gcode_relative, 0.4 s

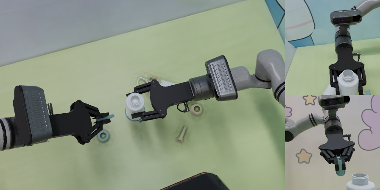R 323 -22 210, 14 99 -1, 99 -14 1, 42. L 309 55 259, -7 -82 -57, -98 15 -10, 7. Camera 125 43 1007, 26 -11 -96, -39 -92 0

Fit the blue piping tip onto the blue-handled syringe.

T1 G91 G1 X0.0 Y0.0 Z0.0 A0.0 B0.0 C0.0 S0.0
T2 G91 G1 X10.5 Y-24.1 Z29.7 A-15.7 B3.1 C2.1 S0.0
